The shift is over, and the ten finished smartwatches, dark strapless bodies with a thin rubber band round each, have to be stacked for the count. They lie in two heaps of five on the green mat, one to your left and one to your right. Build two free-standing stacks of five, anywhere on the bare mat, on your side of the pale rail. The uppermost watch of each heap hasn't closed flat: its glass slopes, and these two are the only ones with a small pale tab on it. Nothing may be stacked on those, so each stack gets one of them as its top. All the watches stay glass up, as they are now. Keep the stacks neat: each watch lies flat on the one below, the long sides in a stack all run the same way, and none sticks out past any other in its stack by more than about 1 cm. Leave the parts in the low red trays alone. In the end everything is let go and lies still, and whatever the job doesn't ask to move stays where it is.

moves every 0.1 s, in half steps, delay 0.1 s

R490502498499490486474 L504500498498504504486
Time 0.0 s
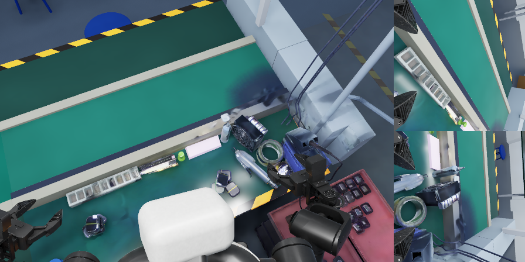C566 R572757343471557577594503534093e573748225 L385760302526559577595498469092e425739195

R478506497497480472474 L508500494494508510486
R462512492494466456479 L514504493491516514488
R452518490492458448491 L518506491489520516494e463462466
R447522488491450444500 L521510487487522519500e456452462
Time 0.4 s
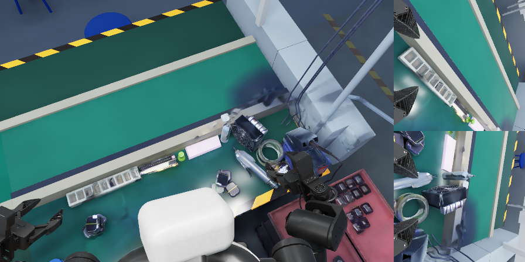C566 R567759343474567569583478552068e588742228 L387760301527565571592504461078e421735192

R445524487489444443500 L523512483485526521500
R444522489490440448500 L527516483485530521500
R446522490490440450500 L527516485485532521500
R450524490488438451500 L529516483483534519500
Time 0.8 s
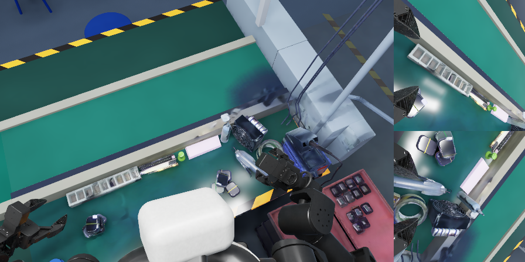C566 R556764340477582553542459581067e611727244 L391763298529576559581513443078e412727187

R452520492488436453500 L529516483483534519500e444454493
R456520494486434457500e518446599 L527516483483536517500
R456520496486432461500e496474580 L527516483483536515500
R458522498486434465500 L525516483485536513500
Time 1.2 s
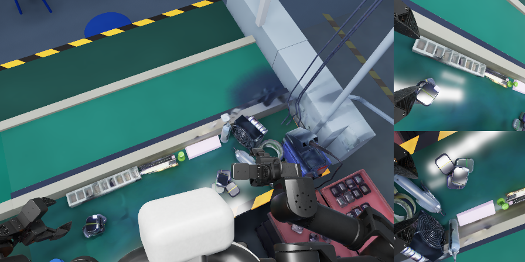C566 R546768337482593534486464592067e618715264 L396766295531585542563515424078e402719187

R458520500485432469500 L525518483485538513500
R456518500485432475500 L523520483483538511500
R458518500483432477500 L523518483484538509500
R456520500481430481500 L521518485486536507500
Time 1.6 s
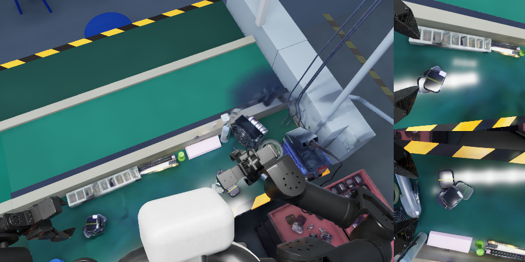C566 R537773335489598514436483575067e613714277 L401769292533591524539510408078e393712191

R454520502481430485500 L521518485488534505500
R458518502480432489500e448488578 L519516487488530503500
R458520500478434493500e444482580 L515514489488528501500e461468530
R472518505482448495500 L510514492492522502500e465470528
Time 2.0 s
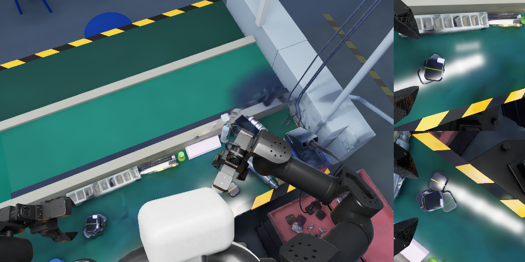C566 R528778333495600494406497534067e603715290 L405771289534594509517503402078e385708197

R478516503486460497500 L506514494494518502500
R490510502492480498500 L506508494496510500500
R496502504e495484514 L502504496
Re504484508
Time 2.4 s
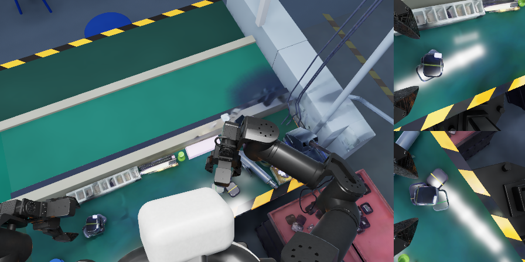C566 R524780333498599487402500518067e597713298 L406773289534594504510501401078e381705200

R504498502
hold
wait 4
R506516504498500502500 L508516498
R512532511496498502500 L514532499
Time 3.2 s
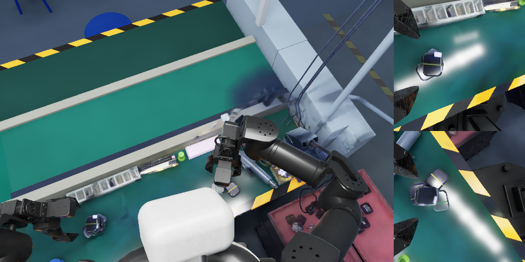C566 R525781334497599487401500517067e597712299 L406774288534594504510501400078e381705200

R512546505494500500500 L518542497498498500500
R502552494494500502500e494496508 L518546497
R499552488e496496506 L518544499
R504548492 L516542501
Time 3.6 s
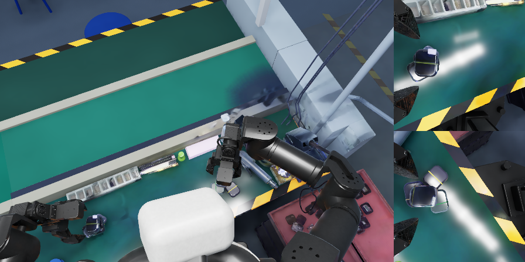C566 R526790334496599483401499517067e596713299 L410783288534594504511500401078e381705201

R502536494 L512532503
R498528492 L508524502
R498516496500500500464 L504510502500500500462
R498506496500500500464 L500502502500500500462
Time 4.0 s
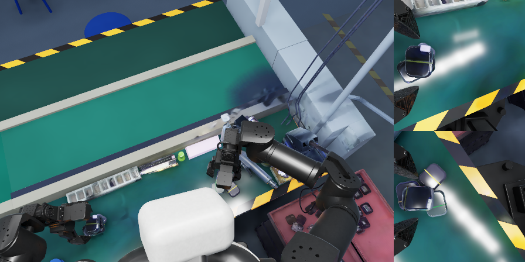C566 R526796333497599484401499517060e595713299 L412788288534594503510500401072e380705203

R500502498498500500473 L498500504502500500469
R500502498498500500489 L500500504502500500486
R500502500500500498489 L500498504500498500485
R500500500500500498489 L498498502500498500486
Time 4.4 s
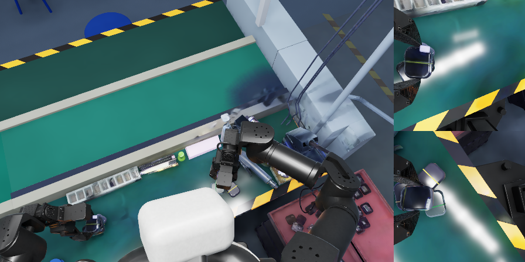C566 R526796333497598483402500517044e595714299 L412788288534594503511500401056e380706203

hold
hold
hold
hold
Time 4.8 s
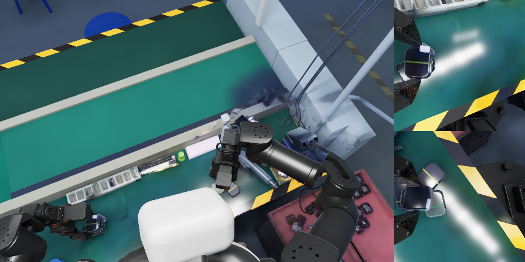C566 R526796333497598483401500517044e595714299 L412788288534594504511500401056e380706203

R496488498 L504486502
R494474494 L508472504
R471470477502502502490 L533466522500506500490
R456472464502508502490 L554466537502510500490
R433492441500512502490 L580500550502520500490
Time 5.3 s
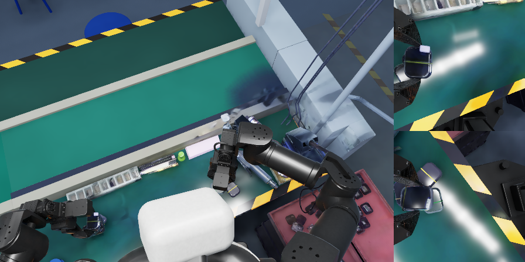C566 R522791329497599483402500521044e595714298 L417782292534594503509500400056e377705210

R421510430500518502490e480524497 L590536556500524500490
R425528427498516502490e474528497 L570568537498524500490
R439540435498514500490 L543584524498522502490
R454544452498510500490 L522584507496516502490
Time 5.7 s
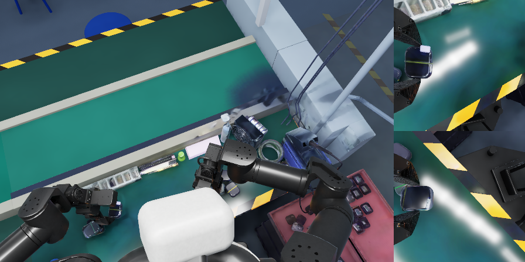C566 R508796318495599485406500534044e591719297 L432793301535594499494501400056e371705229

R466542462498504502490 L514574505498512502490
R483534483 L510554498
R492528490 L506536498
R498516496 L500518500
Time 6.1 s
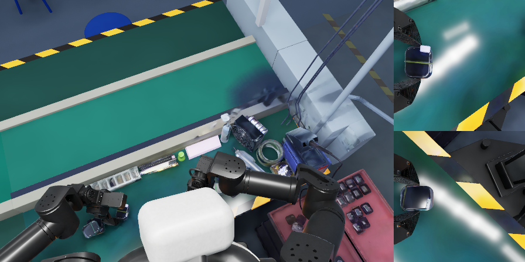C566 R503803313494599484407500536044e588724296 L433804302534594496489500401056e373711234

R498506496 L502508500
hold
Re502492506
Re502492506
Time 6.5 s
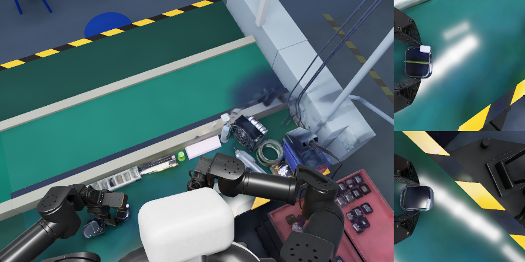C566 R503804312494598483407500536044e587724296 L434805302534594496489500401056e374712234

hold
hold
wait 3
R500504500 L500504500
R500506500 L500508500
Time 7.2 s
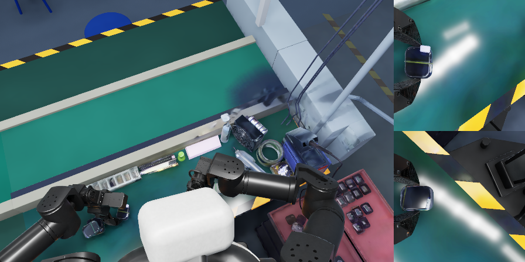C566 R503804312494598484407500536044e587723297 L433805302534594496489500401056e374712234

R502506500 L500508498
R500504500 L500504500
R500504500500500500524 L500502500500500500523
R500502500500500500524 L500500500500500500523
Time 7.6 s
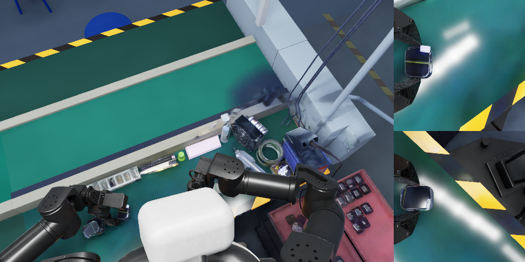C566 R503805313493598484407500536047e587723297 L433806302534594496489500401058e374713234

R500502498500500500520 L500500500500500500520
R500502498500500500508 L500500500500500500509
hold
hold
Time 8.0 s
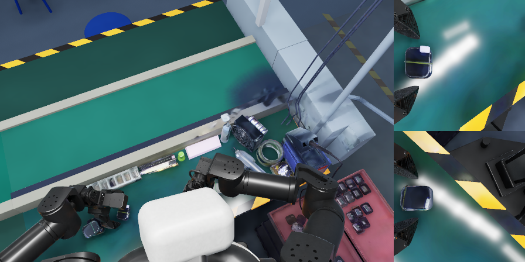C566 R503805313493598484407500536067e587723297 L433806302534594496489500401078e374713234

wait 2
R502482500 L500482500
R502464500 L500464500
R521456513506488502500 L496438500504512502500
R543460522512474507500 L492424498506526506500
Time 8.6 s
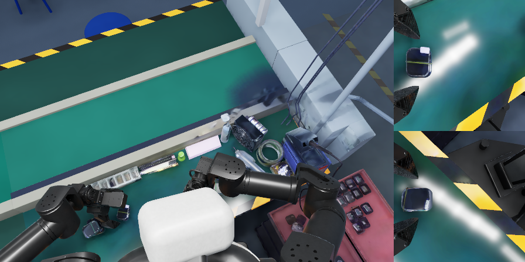C566 R505800312493599484405499532067e591720296 L434800301534594495486500401078e372706235

R567470529518456507500 L474410491509548512500
R577476532524442507500 L463404484509564516500
R551488522516466503500 L468438491508540510500
R555492523516462503500 L449454478508542508500e510280581
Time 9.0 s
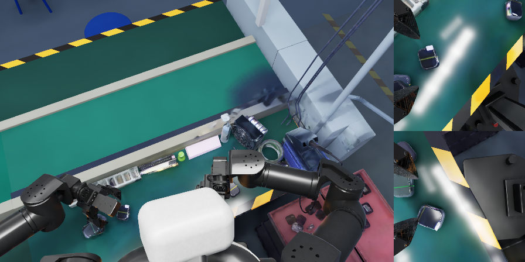C566 R517795317492600495400493501067e601711295 L430783300527596492455506411078e368682242

R571492525524438505500 L410454446505562516500
R594494538528436499500 L394466445503560520500
R584496536528440497500 L408490452501552514500
R565502527522452497500 L436508463500540508500
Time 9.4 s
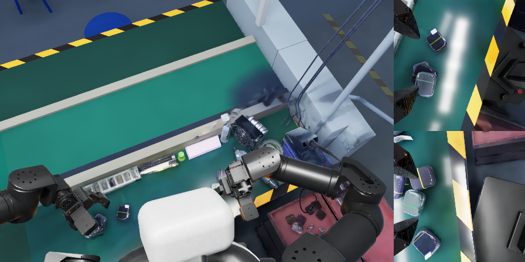C566 R532795322489599508411494455067e608704292 L414777290514598487421503439078e371654250

R551506522516462497500 L451516474498530506500
R523502513508480498500 L477510485498514504500
R508496508 L492504496
R498496504
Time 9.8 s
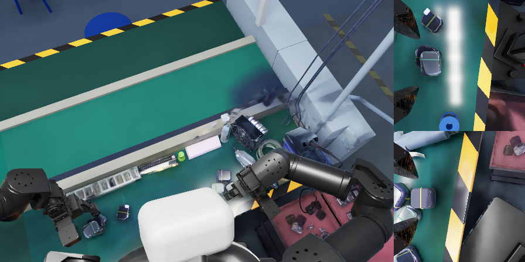C566 R539796324489599513420499441067e612701290 L408779287509598485414500449078e372651251

R498496504
R498496504
R498498502
hold
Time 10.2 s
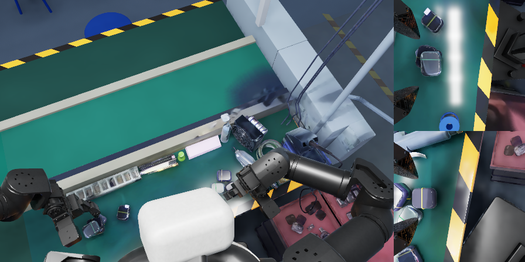C566 R538796324489599513420499441067e612701290 L408779287509598485414500449078e372651250

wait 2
R498516504 L504518492514496509500
R496534506 L507536482527490517500
R496546502 L517548473520492509500
R498548498 L515556479508496502500
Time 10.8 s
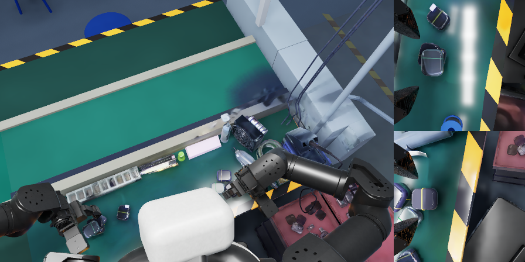C566 R537801326489598514420500440067e610703291 L408785285501600499416500445078e371652249

R498536498 L506550492
R500526498 L506538492
R500514498500500500465 L500518502500498500462
R502508496500500500465 L502506504500498500462
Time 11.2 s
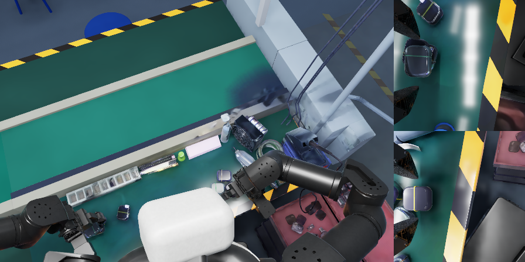C566 R537806327489598514420500440060e609705291 L409793284500600499417500444073e369659248

R500504496500500500472 L500500506502500500469
R502504498500500500489 L500502504502500500486
R502504496498500500489 L500500502502500500490
R502504496498500498489 L500500502500500500491
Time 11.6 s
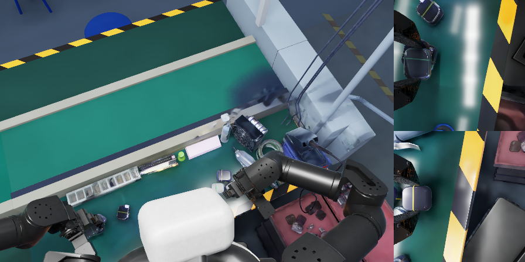C566 R537806326489598514420500440044e609705291 L409793284500600500417500444051e368660248

R502502496 L500500502500500500491
R502502496
R502502496
R502502498
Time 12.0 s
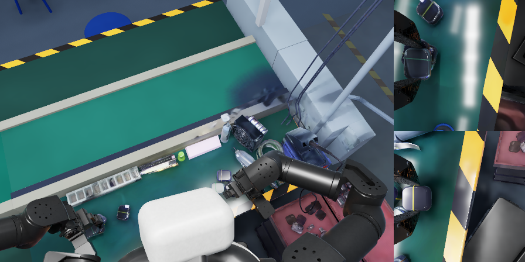C566 R537806326489598514420500440044e609705291 L409793284500600500417500444051e369659248

R502502498
R502502498
R502502498
R502502498
R502502498
R502502498
R502502498
R502502498
R502502498
R502502498
R504486494 L498492500
R507472488 L498482502
R502442490502498502490 L486470501
R496422494504496502490 L476464501
R474402505504488502490 L452468506500498502490
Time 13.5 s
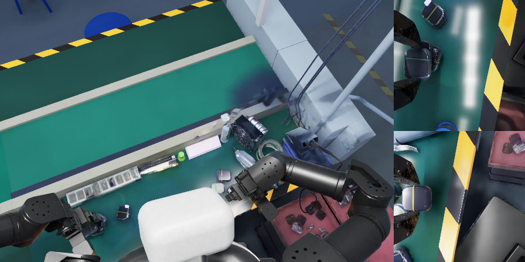C566 R538797322490599512421499439044e610702292 L407788286501600500417501444051e370654248

R454392510504482502490 L434474509500496502490
R414432542506480502490 L417500512498494502490
R391482563506480502490 L411524514498492502490
R391524565502480502490e393538571 L429548511498492502490
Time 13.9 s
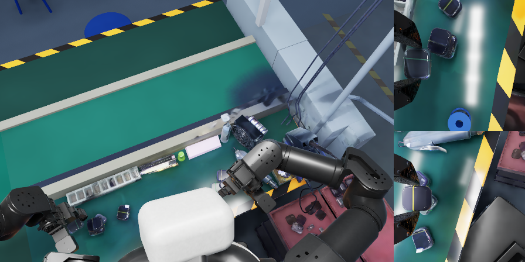C566 R524786326488599511430499429044e602700299 L393787289501600500419501441051e372650248

R403544564502480502490e395540553 L450560504498494500490
R418554552502486502490 L474562499498494498490
R432554545502488502490 L482558499
R454550534500492500490 L494548498
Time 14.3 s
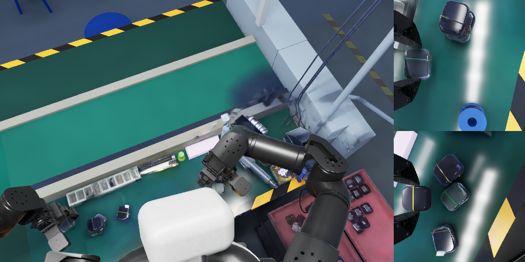C566 R508797337486598511440500420044e584707309 L386799290500600500421500438051e369660249

R465544522 L498540496
R479532515 L500530496
R486524507 L500522496
R492510506 L500510498
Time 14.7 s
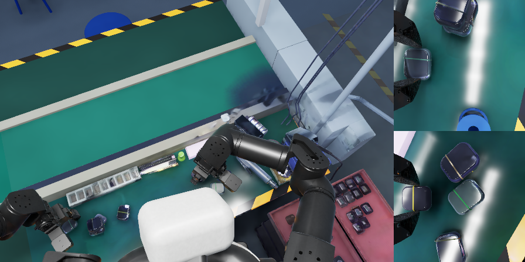C566 R504804340487599510441500419044e577710311 L385805290500600500422500438051e367667248

R492500504 L502504496
R494494506
R494494506 L500500496
R494494506
R494494506
R494494506
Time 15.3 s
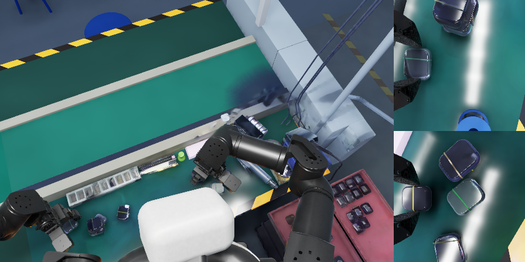C566 R503805340486599510441500420044e576710310 L385806290501600500422500438051e367668247

R496496504
R498498502
hold
hold
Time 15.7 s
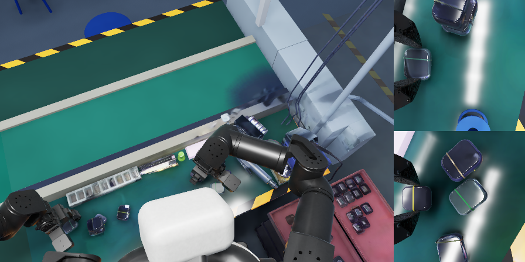C566 R503805340486598510441500420044e576710311 L385806290501600500422500438051e367668247

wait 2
R500502500 L500504500
R500504500 L500506500
R500504498 L502506500
R500504498 L504504500
R500504498500500500524 L504502502500498500528
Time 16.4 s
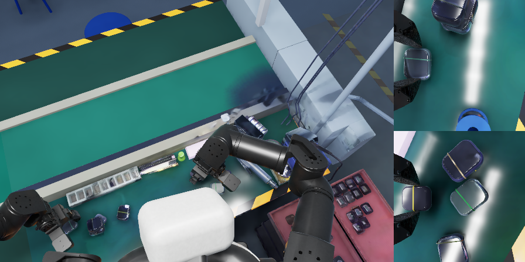C566 R503805341486598511441500420044e576710311 L385806290500600499422500438051e367669247

R500504498500500500524 L502502502500498500528
R500504496498500500520 L504502502502500500523
R502502496498500500508 L502502502502500500510
L504500496
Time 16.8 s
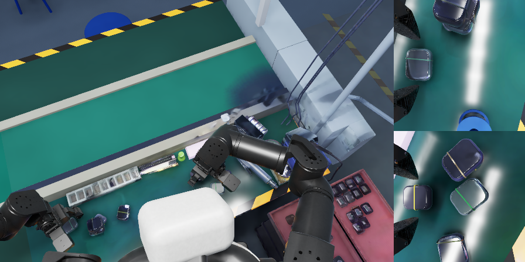C566 R503805341486598510440500420067e576710310 L385806290500600500422500437078e367669247

hold
hold
hold
R502480500 L500480502
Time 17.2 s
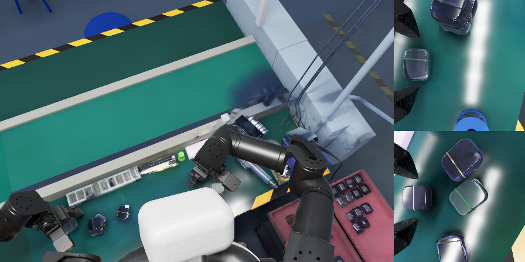C566 R503805341486598510441500420067e577710311 L385807289500600500422500437078e367667248

R504460500 L500462502
R518450507498518500500 L508432502500510500500
R534452508494538500500 L516412501500518500500
R558462505488558495512 L548406502500526502500
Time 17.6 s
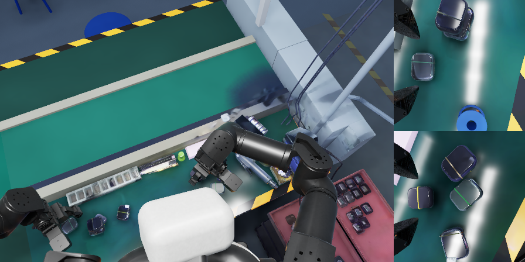C566 R507797340488599509430498428067e581708309 L388794290501600500419501442078e370657249

R570468499484572493512 L576412501500530502500
R580478496486576493509 L596442500502530498500
R582482494488576491500 L590470504502526500500
R566494493490562492500 L574496501500520500500
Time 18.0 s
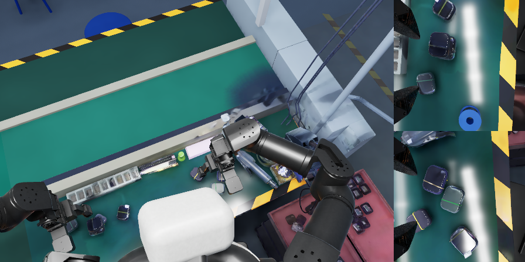C566 R523791340497600503403498476078e592707304 L403782290499600499409499459078e373648251

R546502494492548494500 L562508503500516498500
R522504495496524498500 L534508502500508498500
R506500498498506500500 L514504501
L502500502
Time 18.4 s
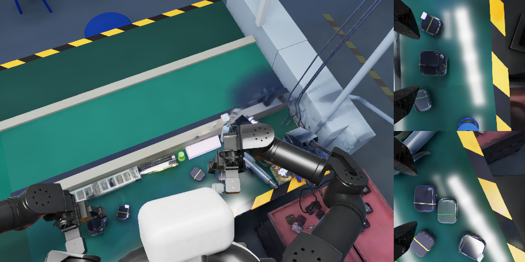C566 R529792339500600500400500496078e598708300 L411783290500600499406500465078e372651252

R500498504
R498498504
R498498504
R498498504
hold
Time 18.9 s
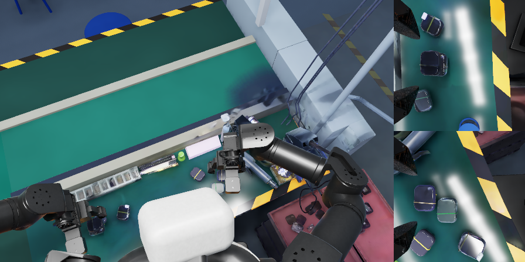C566 R529792339500600500400500496078e598708300 L411783290500600500406500465078e372652252

hold
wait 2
R500516500 L500524500500498500500
R500532500 L500546500
R502544494 L500558498500496500500
